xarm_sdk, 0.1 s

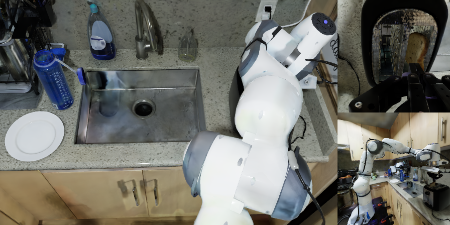R 635 -268 254, 31 13 -94, -2 99 13, 0. Camera -66 94 1096, 56 -3 -83, -5 -100 0
arm.set_servo_cartesian([634.7, -267.8, 253.8, 172.3, 18.1, 179.0])
arm.set_gripper_position(0)

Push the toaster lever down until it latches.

arm.set_servo_cartesian([583.6, -256.5, 252.2, 174.7, 20.2, 178.3])
